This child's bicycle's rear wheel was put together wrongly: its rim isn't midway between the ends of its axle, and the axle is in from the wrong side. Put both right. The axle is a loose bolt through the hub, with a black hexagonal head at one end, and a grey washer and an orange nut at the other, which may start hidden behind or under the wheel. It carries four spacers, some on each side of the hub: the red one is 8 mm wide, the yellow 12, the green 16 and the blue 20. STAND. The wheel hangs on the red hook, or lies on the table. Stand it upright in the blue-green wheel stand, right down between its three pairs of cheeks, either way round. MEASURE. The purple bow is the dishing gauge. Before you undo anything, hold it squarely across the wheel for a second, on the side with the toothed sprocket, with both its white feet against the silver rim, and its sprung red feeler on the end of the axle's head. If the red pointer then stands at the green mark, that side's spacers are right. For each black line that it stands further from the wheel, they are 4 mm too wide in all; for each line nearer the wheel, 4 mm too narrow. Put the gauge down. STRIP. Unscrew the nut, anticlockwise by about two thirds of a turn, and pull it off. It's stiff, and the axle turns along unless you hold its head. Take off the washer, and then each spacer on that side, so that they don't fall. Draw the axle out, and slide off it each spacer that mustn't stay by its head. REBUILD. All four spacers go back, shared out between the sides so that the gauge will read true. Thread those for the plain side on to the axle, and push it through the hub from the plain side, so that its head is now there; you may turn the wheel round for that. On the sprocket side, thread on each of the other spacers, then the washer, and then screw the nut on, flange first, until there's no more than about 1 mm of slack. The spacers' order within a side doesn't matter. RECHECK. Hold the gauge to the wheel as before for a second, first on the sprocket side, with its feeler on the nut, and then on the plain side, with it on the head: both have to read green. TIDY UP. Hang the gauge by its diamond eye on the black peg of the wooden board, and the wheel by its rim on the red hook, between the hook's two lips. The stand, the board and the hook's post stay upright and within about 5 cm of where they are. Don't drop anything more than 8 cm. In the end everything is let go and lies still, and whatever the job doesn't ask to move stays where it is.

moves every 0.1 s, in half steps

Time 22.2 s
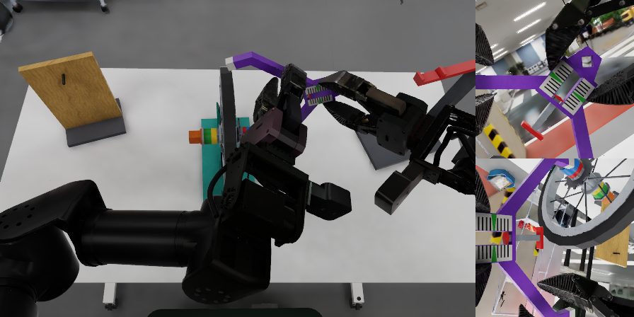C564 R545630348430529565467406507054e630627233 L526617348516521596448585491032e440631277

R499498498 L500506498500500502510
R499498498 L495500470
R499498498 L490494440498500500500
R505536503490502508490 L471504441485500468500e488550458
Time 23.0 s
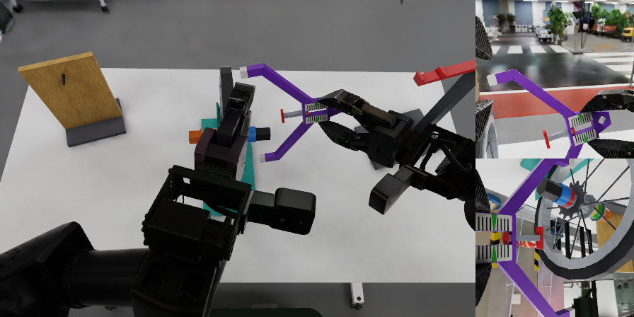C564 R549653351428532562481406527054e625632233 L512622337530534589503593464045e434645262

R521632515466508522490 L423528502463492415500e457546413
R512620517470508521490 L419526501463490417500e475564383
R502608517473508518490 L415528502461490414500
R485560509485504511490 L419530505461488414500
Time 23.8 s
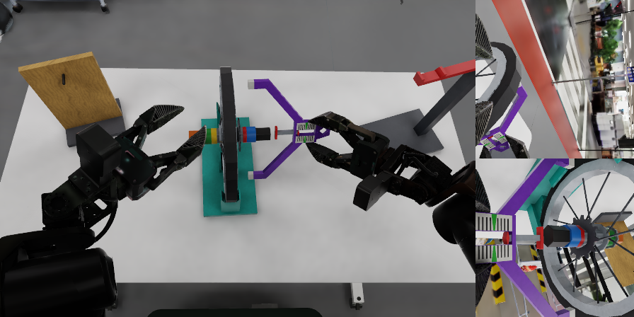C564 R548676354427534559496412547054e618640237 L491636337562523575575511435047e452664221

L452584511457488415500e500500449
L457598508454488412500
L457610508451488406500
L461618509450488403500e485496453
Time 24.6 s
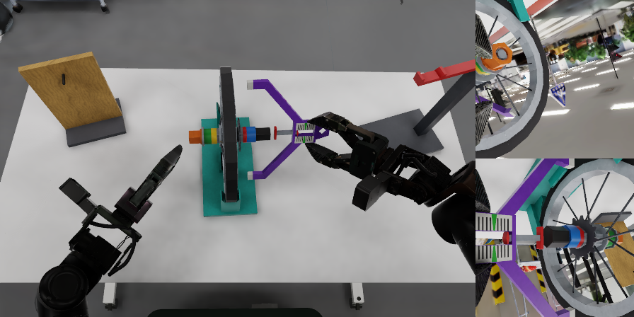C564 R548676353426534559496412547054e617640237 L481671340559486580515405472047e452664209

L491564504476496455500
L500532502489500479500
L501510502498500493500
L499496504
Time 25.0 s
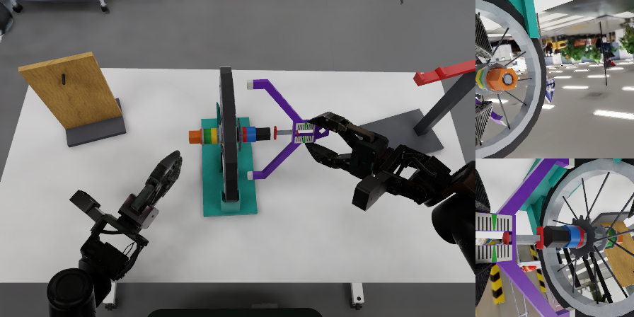C564 R548676353426534559496412547054e617640237 L481677340556483581501402479047e452664210

hold
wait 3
R494500499
R488502499
R484502498
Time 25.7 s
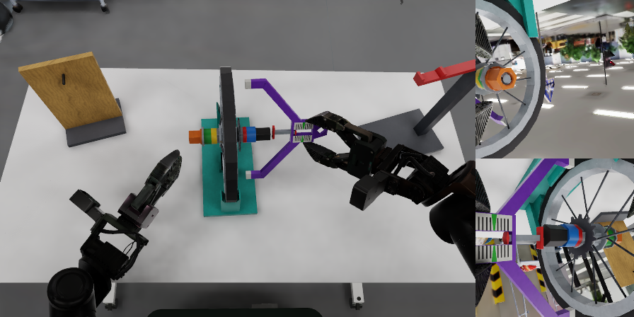C564 R547676354427534559496412546054e617640237 L481677341556483581501402479047e452664210

R488504497
R488502497
R486502497
R483502496
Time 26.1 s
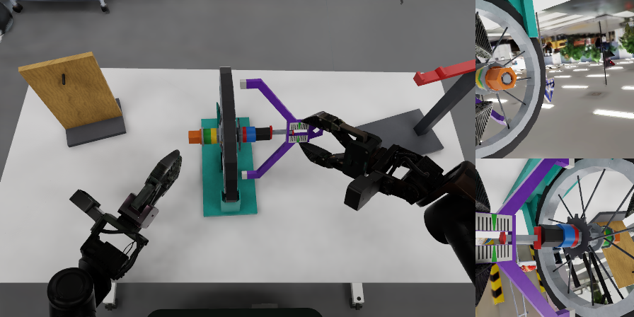C564 R544676354427534559496412546054e616641237 L481677341556483581501402479047e452664210

R483502496
R484504496
R484504496
R483502496
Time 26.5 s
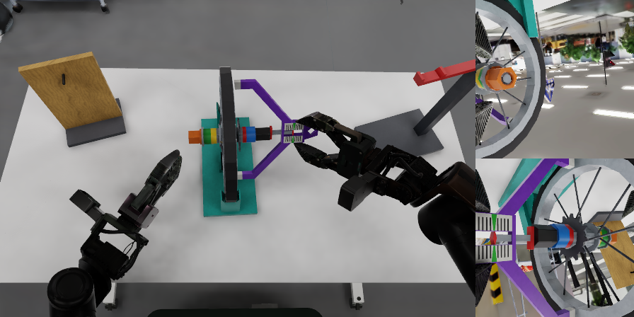C564 R541676353427534559496412546054e615642237 L481677341556483581501402479047e452664210

R483502496
R488502497
R495504497
R495502497
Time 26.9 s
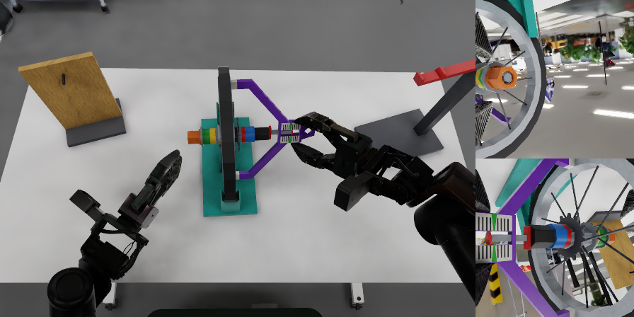C564 R540676353427534559496412546054e615642237 L481677341556483581501402479047e452664210

R495502497
R497502495
R497502495
R500500500
hold
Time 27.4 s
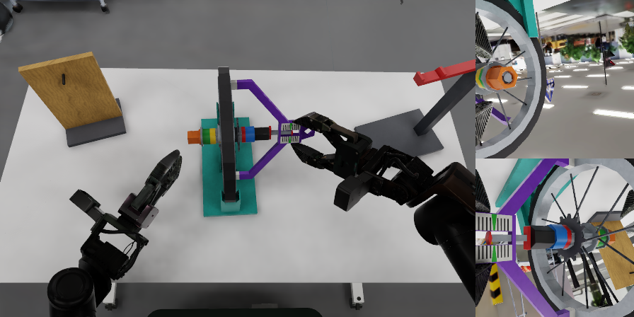C564 R540676353427534559496412547054e615642237 L481677341556483581501402479047e452664210

hold
hold
hold
hold
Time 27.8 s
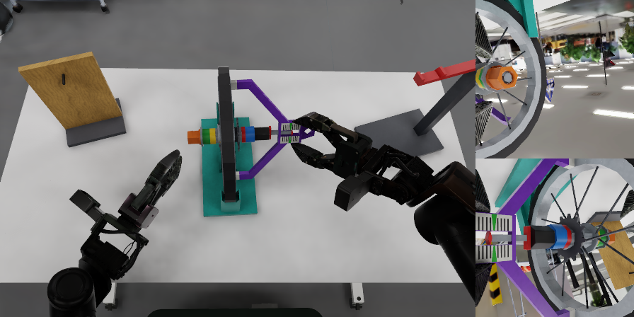C564 R540676353427534559496412547054e615642237 L481677341556483581501402479047e452664210

hold
hold
hold
hold
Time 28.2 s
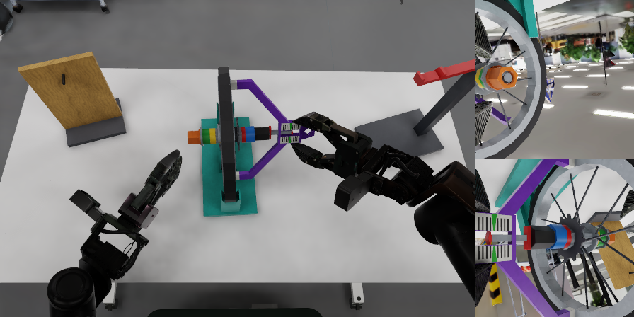C564 R540676353427534559496412547054e615642237 L481677341556483581501402479047e452664210

hold
hold
hold
hold
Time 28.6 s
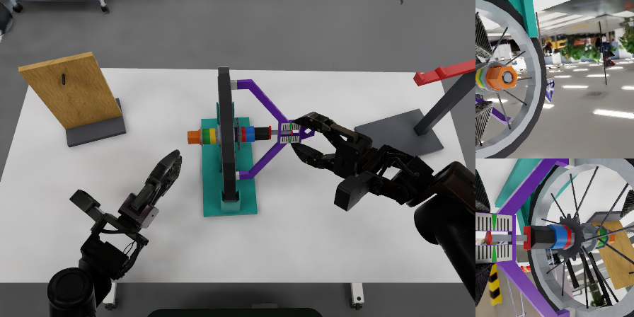C564 R540676353427534559496412547054e615642237 L481677341556483581501402479047e452664210

hold
R527500500
R551502500
R587522482481512502490
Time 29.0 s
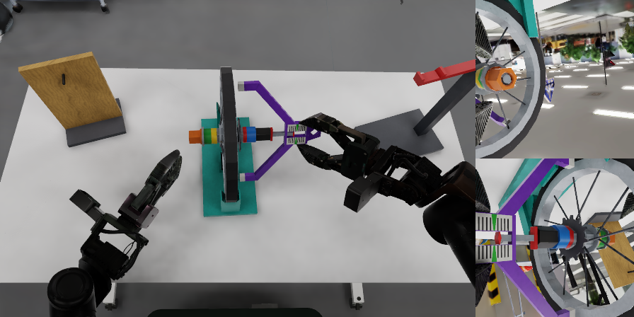C564 R546676352426534558498413549054e617640236 L481677341556483581501402479047e452664210

R603540459464520505490
R605558433453520507490
R603564424449522508490
R603564424447524507490
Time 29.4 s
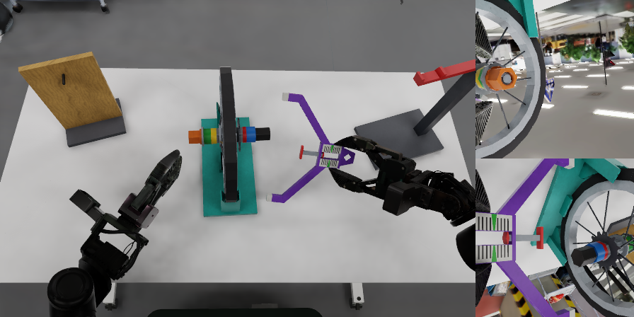C564 R565686341432548555513434574054e626635225 L481677341556483581501402479047e452664210

R602566422447522507490
R602564422447522507490
R604564422447522507490
R602562422447522507490
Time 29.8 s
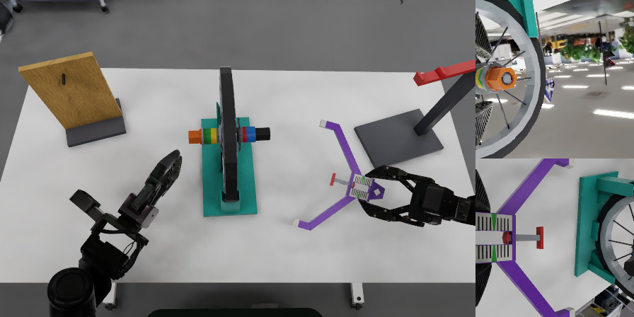C564 R582696327434560545528463589054e632628218 L481677341556483581501402479047e452664210

R605564423447524507490
R593560432453520507490
R582560442460518505490
R549550467477510503490
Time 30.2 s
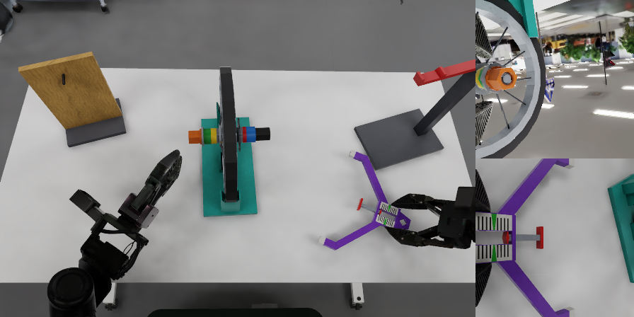C564 R600709313436570532542498591054e634624216 L481677341556483581501402479047e452664210

R521540489492504500490e485526502
R504526499
R504518501
R508508502
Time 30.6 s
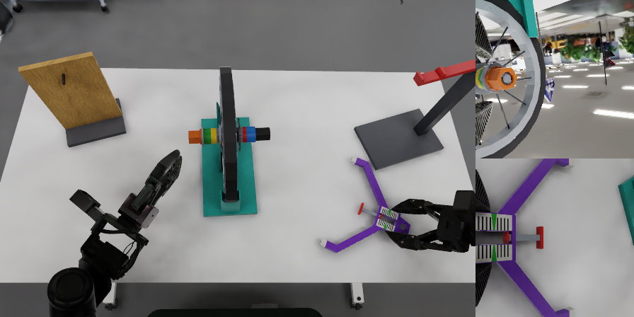C564 R601714312436570531543499590054e631628217 L481677341556483581501402479047e452664210

R504506499
R504502499
R505502497
R505502497
R505502497
R504502499
hold
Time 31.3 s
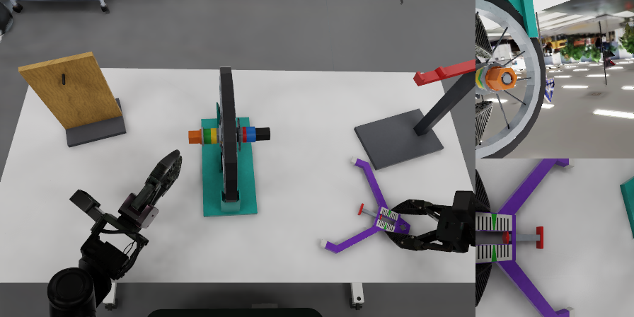C564 R601715312436570531543499590054e631628217 L481677341556483581501402479047e452664210

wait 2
L512494519482500500500
L521490538465500500500
L527478542479500501500e490500522
L528486538494502501500e484500525
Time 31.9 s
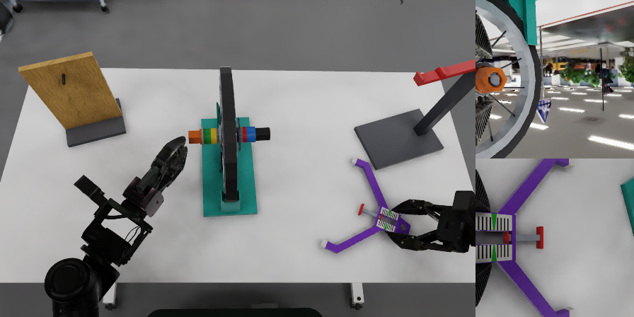C564 R602715312436570531543500590054e631628217 L484676348555496583501400495047e451664213

L524498527
L518498521
L505500512500500500460e482498506
L501500504500500500460e482498500
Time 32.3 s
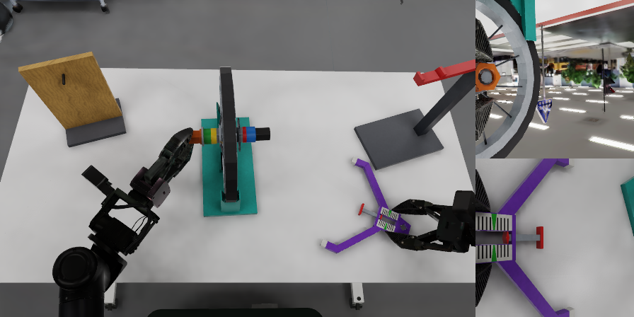C564 R602715312436570531543499590054e631628217 L487675351556496583500400495040e450664216

L501506496500500502460
L501504496500500502473
L501502496500500500473
L501502496500500500473
L500504498
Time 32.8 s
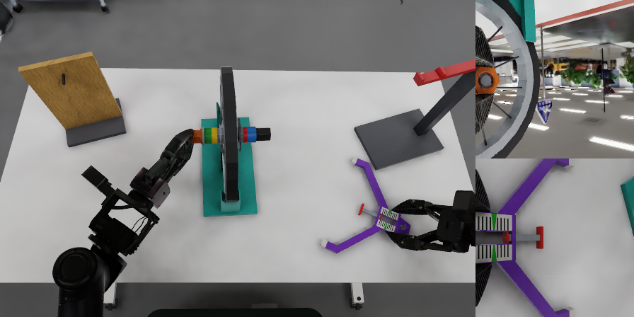C564 R602715312436570531543499590054e631628217 L487675351555496583501400495028e449664216

L502502499
hold
hold
R500500500500500500525 L502500499516502502490
R500500500500500500525 L500500500533502502490
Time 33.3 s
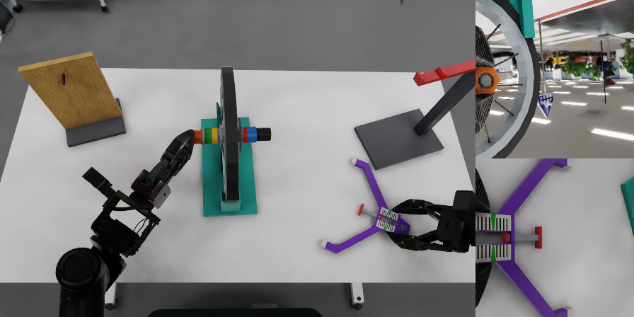C564 R602715312436570531543499590061e631628217 L487675351556490582502401486028e448664217

R500498498500500500523 L500500500547500503490
R500500498500500500511 L502500500555500503490e467494543
R505474495 L504500501547502503490e465492551
R510448494 L504502501536502505490
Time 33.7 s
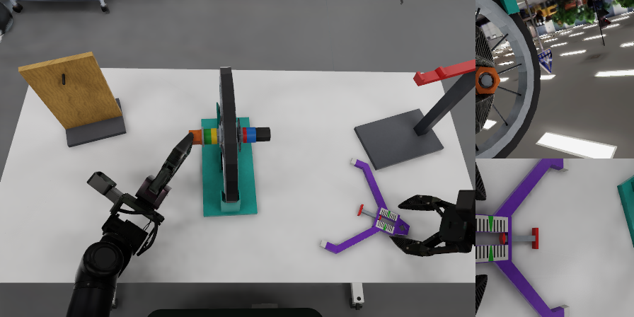C564 R602711312436570531544500590078e633626216 L487674350556463574504412453028e443663224

R492420508500494500500 L503502503518500502490
R464410520500490500500 L503504505
R438402536501486502486 Le478496507
R425402543501484504486 Le473494508
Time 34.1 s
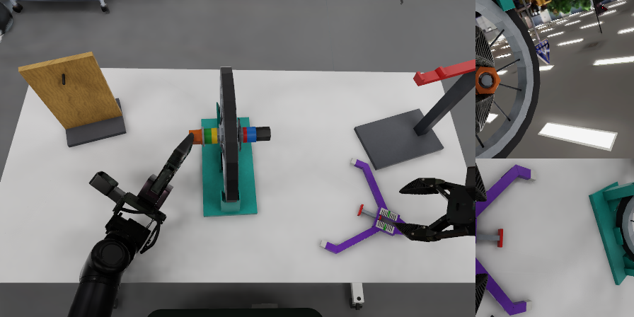C564 R595694316433570526538501593072e636619219 L487674351556460573504414449028e442662227

R418404550501482504476
R417402552501484504483
R414404555503484505487
R412408557503482505494
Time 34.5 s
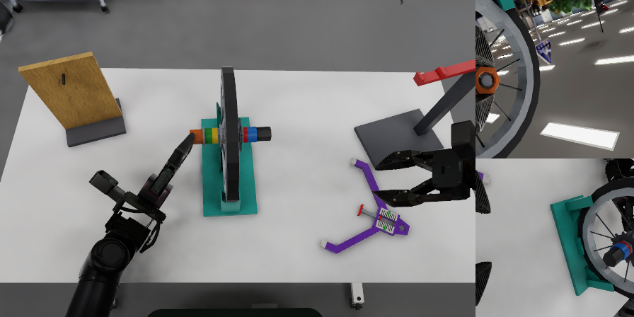C564 R579677325429568517527504596052e633621230 L487674351556460572504414449028e441662228

R400424562502480507500 Le476494506
R395436569502478507500 Le474494506
R388462569500478508500
R386476571500478508500
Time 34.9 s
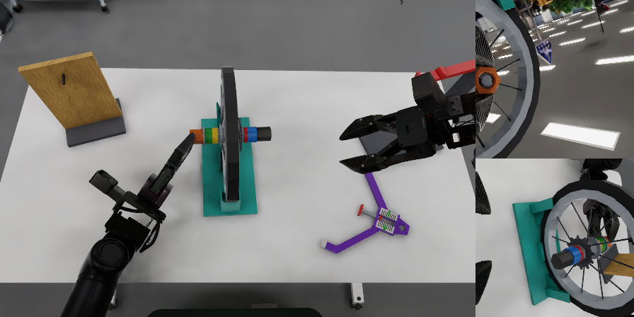C564 R559667337424565506512505599051e622626249 L487674351557460572504414449028e438661228

R384494568500478508500
R386502571501478506500
R394512561499482506500
R401514550499484506500 Le482494506
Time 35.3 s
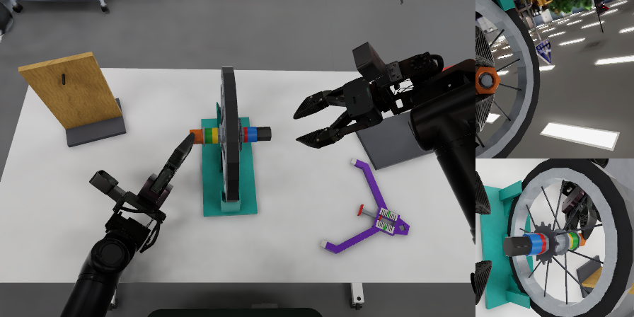C564 R540668349422562496499505600051e605627267 L487674351556460572504414449028e438661228

R436518525499492504500 Le482494506
R463514507
R492510500
R497508497
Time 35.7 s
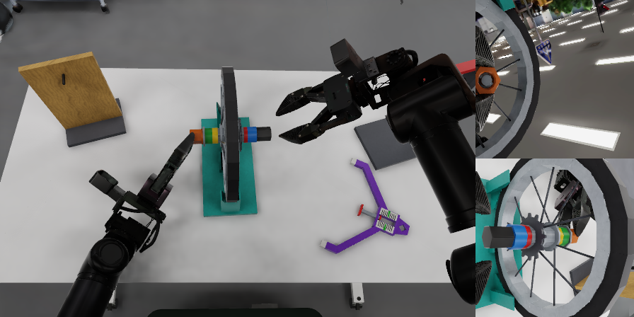C564 R531670352421561493495506600051e597626272 L487674351557460572504414449028e436661229

R498504500
hold
hold
hold
